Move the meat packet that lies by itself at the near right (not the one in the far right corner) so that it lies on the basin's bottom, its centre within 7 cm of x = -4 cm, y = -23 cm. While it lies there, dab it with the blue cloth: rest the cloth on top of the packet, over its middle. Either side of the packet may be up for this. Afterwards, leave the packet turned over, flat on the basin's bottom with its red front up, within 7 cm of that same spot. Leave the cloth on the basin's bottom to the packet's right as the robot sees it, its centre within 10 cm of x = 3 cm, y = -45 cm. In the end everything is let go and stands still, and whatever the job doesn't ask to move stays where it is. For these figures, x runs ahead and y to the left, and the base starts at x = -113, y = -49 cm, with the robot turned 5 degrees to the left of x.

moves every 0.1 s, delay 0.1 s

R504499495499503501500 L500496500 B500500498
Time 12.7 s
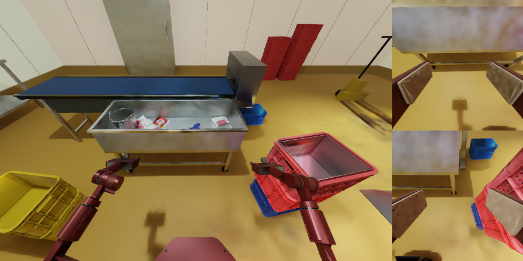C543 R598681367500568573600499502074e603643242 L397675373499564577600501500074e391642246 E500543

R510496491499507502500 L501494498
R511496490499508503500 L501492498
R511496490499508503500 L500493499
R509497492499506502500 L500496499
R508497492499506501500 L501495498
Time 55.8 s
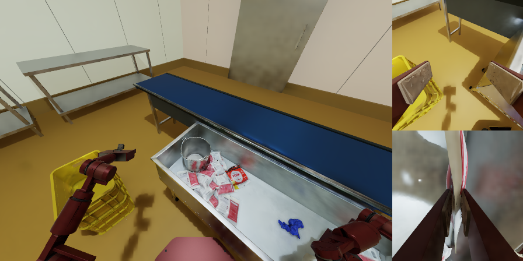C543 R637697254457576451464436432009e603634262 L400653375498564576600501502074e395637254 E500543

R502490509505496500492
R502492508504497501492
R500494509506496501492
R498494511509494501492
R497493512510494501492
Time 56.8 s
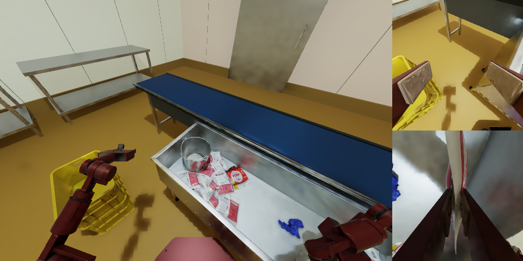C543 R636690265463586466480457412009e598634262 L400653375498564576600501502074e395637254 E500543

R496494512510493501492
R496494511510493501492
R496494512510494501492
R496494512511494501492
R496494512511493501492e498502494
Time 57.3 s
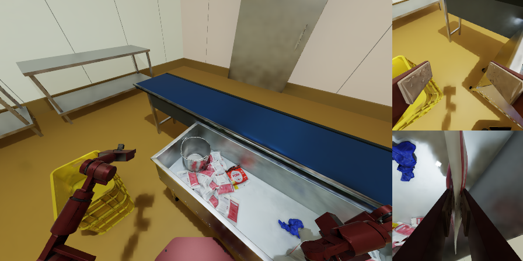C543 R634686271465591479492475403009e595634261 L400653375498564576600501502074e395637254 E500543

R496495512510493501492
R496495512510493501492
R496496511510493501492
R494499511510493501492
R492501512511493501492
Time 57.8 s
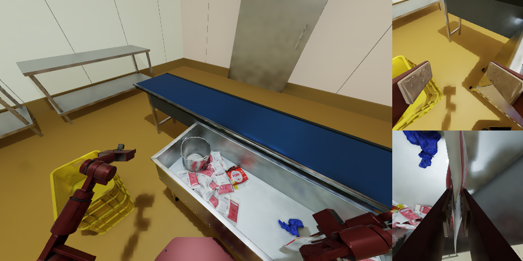C543 R632684278465593492506494400009e592635258 L400653375498564576600501502074e395637254 E500543

R493502511510494501492
R493503510509494501492
R492503511510493501492
R492503511510493501492
R492504510510493501492
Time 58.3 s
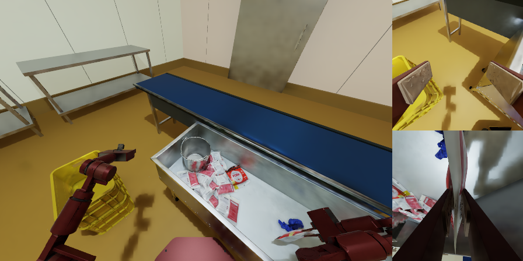C543 R627686284464593506518513402009e588635256 L400653375498564576600501502074e395637254 E500543

R492504511511493501492
R492503510510494501492
R492503510510494501492
R492503511511493501492e498503488
R492503511510493501492e499503487
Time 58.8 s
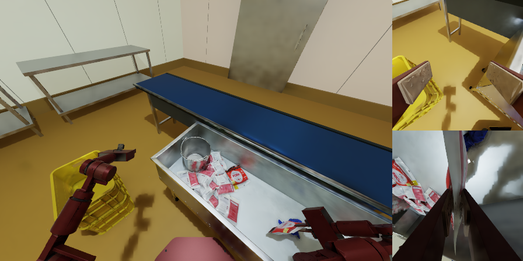C543 R623688289460590519529532410009e585635254 L400653375498564576600501502074e395637254 E500543

R492504510510493501492
R492504511510493501492
R492503510510494501492
R492503510510494501492
R492505510510493501492
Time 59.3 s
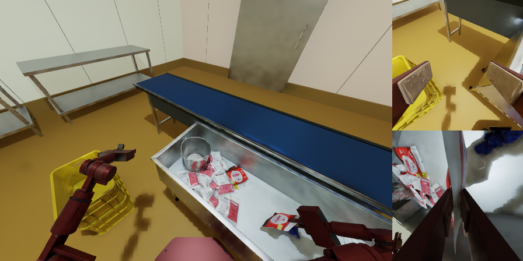C543 R619690295456584530539549422009e584636249 L400653375498564576600501502074e395637254 E500543

R492505510510493501492
R495503506506497500492e501502490
R495505505505497500492e501503490
R494508506506495501492
R494509507506496501492
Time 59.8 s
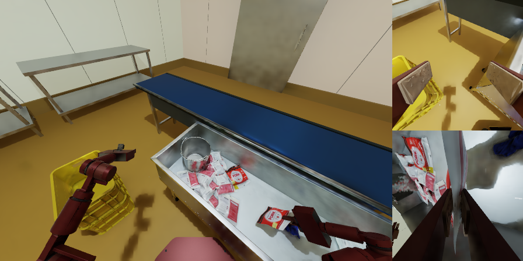C543 R614693299451579537544559433009e583637246 L400653375498564576600501502074e395637254 E500543

R494509508507496500492
R495507506506497500492
R495507505505497501492
R494509506505496501492e504502491
R495510506506496500492e504503490
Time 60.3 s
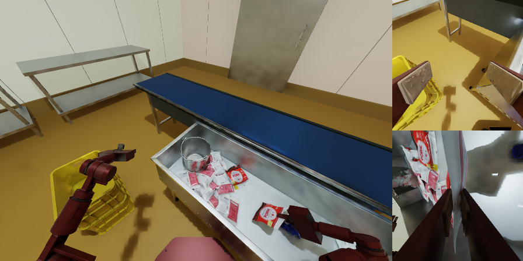C543 R611698302447574542548566442009e584637245 L400653375498564576600501502074e395637254 E500543

R495510505506496500492
R495509506505497500492
R496507505504498500492
R497506503503498500492
R498507503503498500492
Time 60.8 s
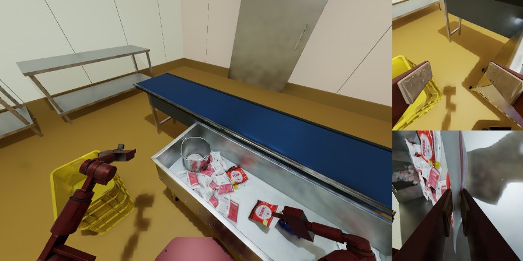C543 R608703305445571545551571451009e585638242 L400653375498564576600501502074e395637254 E500543

R498507503503498500492
R498506503503498500492e505502494
R498505502e505502493
R499505501502499500492
R499505502
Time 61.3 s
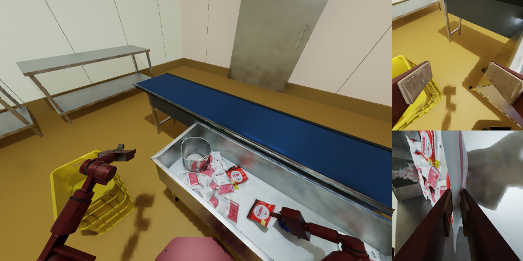C543 R607706306444569546551573454009e586638241 L400653375498564576600501502074e395637254 E500543

R499504502502499500492
R499502501
R500502501
R500503501
R500503501
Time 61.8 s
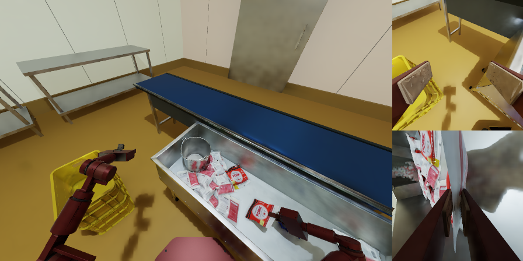C543 R606708306443568546551574456009e587638241 L400653375498564576600501502074e395637254 E500543

R501503500
R501502500
R500502501
R500503501
R501503500e504501495
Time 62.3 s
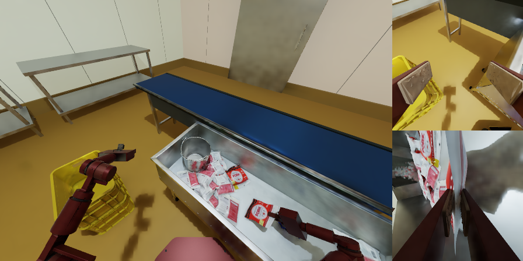C543 R606709307443567547551574457009e588638241 L400653375498564576600501502074e395637254 E500543

R501502500e504501495
R500502500
R500503500
R501503500
R501502500
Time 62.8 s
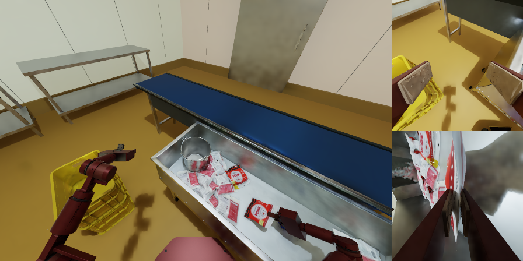C543 R607710307443567547551574457009e589639240 L400653375498564576600501502074e395637254 E500543

R500502501
R500502501
hold
hold
hold
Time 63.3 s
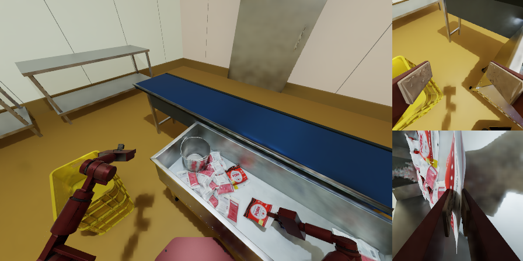C543 R606711307442567547551574457009e589639240 L400653375498564576600501502074e395637254 E500543

hold
R501503499501499500540
R502506498501499500540
R503506498500500500518
R503506498
R504509497500500500526
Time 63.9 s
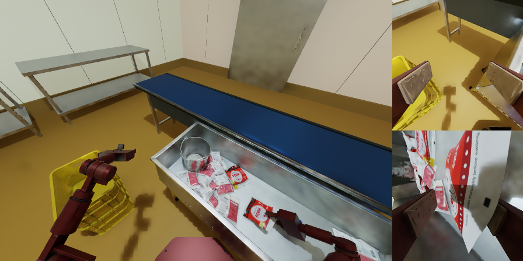C543 R607714306442567547552574458048e591639240 L400653375498564576600501502074e395637254 E500543

R505510496500501500526
R505511496
R505511496
R504506498
R506503496
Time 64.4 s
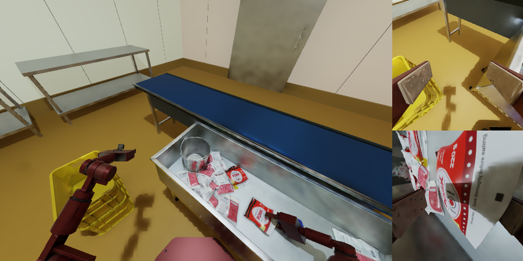C543 R610720304443567547552574457074e595639239 L400653375498564576600501502074e395637254 E500543

R509504493
R507504495
R508502495
R510501492
R510502492
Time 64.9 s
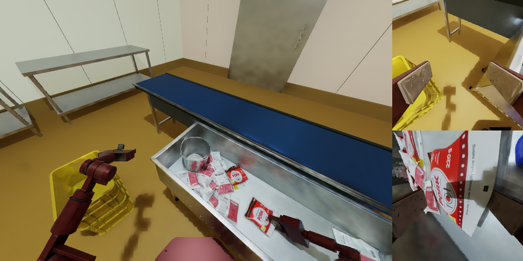C543 R614722300443567547552574457074e599639238 L400653375498564576600501502074e395637254 E500543

R510499493
R510495493
R509495492
R507496494
R506493497
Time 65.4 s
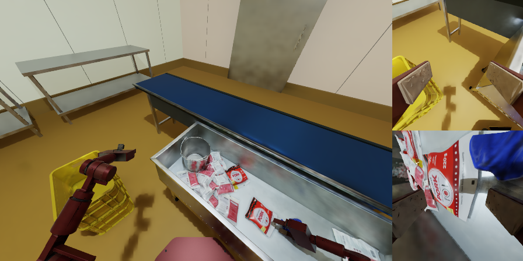C543 R619720296443567547552574457074e601640236 L400653375498564576600501502074e395637254 E500543

R506489498499500500500
R506488497499501499500
R506488497
R506488497499501500500
R505491498
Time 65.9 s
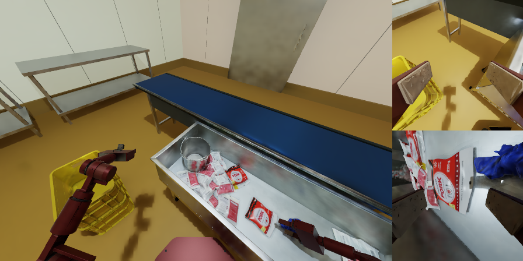C543 R623714295445569547552572455074e601640235 L400653375498564576600501502074e395637254 E500543

R507493501497502498500
R510493503494504496500
R510493503494504495500
R509494502495504496500
R510494502494504496500
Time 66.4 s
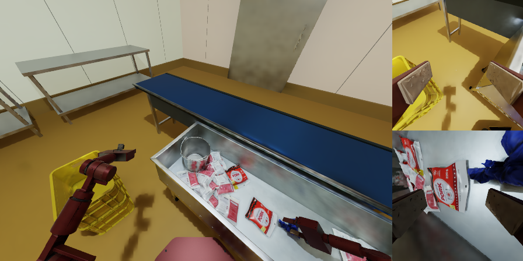C543 R628711295451576544553565447074e599640236 L400653375498564576600501502074e395637254 E500543

R511494503493504495500
R512494504494505495500e499500501
R510495503495504496500e500500500
R509495503495504496500
R511494503494505496500
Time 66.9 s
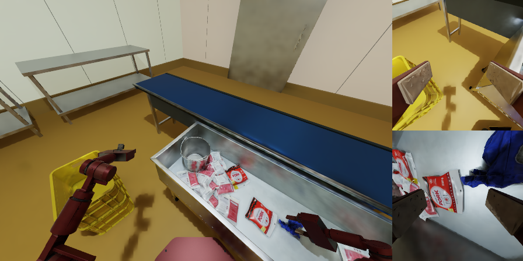C543 R633708296461584538553554435074e598640237 L400653375498564576600501502074e395637254 E500543

R512493504493504496500
R510495503494504496500
R510495503495504496500
R511494503494504495500
R512493504493505495500
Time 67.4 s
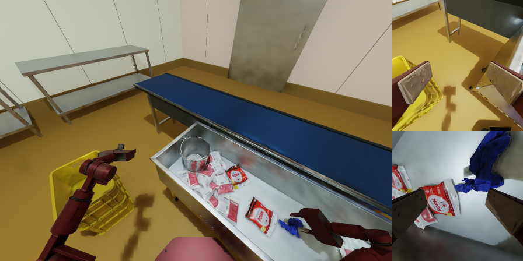C543 R640705298473592529551540424074e598639241 L400653375498564576600501502074e395637254 E500543

R510494503495504496500
R510495503495504496500
R511494504493505496500
R511493504494504495500
R510494503495503496500
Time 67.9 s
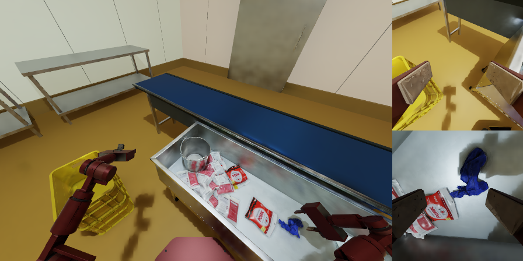C543 R646702300483597520547526416074e599638246 L400653375498564576600501502074e395637254 E500543

R508496503495503497500
R508496503495504496500
R507496503496503497500
R507496502497502498500
R506496502497503498500
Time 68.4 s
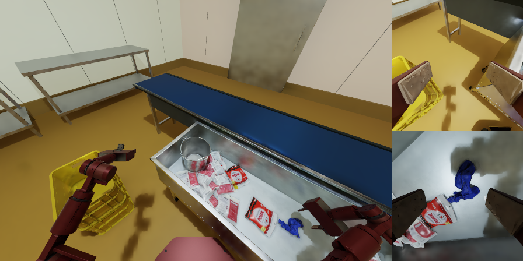C543 R651700301490599512543515411074e600638250 L400653375498564576600501502074e395637254 E500543

R505497502497503498500
R504498502498501498500
R503497502498501498500
R503498501497502498500
R503498501498502499500
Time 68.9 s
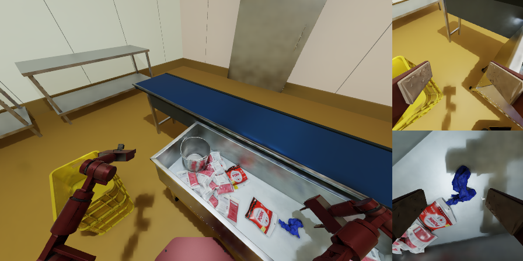C543 R653698301494600508541510409074e601637253 L400653375498564576600501502074e395637254 E500543

R504498501499502499500
R503498501498501499500
R502498502498501499500
R502499502
R502499501499501499500
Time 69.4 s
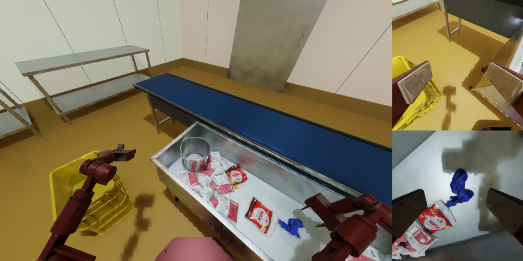C543 R654698302496600504539506408074e602636255 L400653375498564576600501502074e395637254 E500543

R502498501
R502499501499501499500
R502499501
R501499501498501500500
R502499501
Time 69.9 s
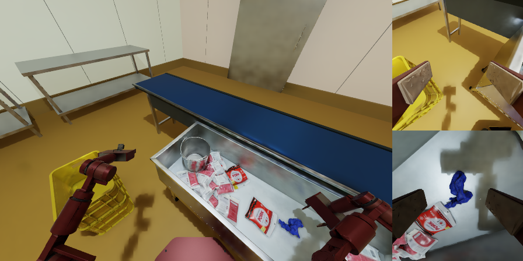C543 R656697302498600502537503407074e602636256 L400653375498564576600501502074e395637254 E500543

R502498501499501499500
R502498501
R502499501499501499500
hold
hold
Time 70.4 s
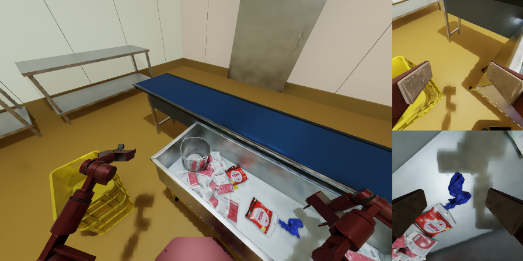C543 R657696302500600500536500407074e603636257 L400653375498564576600501502074e395637254 E500543

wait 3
R498506500500499500500
R496511500500498500500
R496513500500497500500
R496514499500497500500
R496513499500497500500
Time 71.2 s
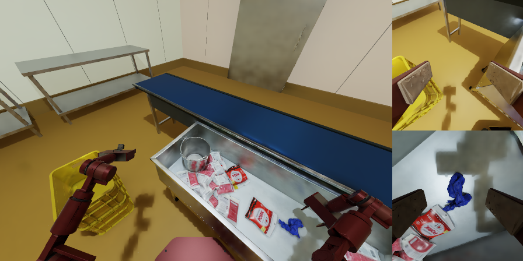C543 R656701302500600500538500408074e602636256 L400653375498564576600501502074e395637254 E500543

R496513500500497500500
R496513500500497500500
R497512499
R497512499499498500500
R496513500499497500500
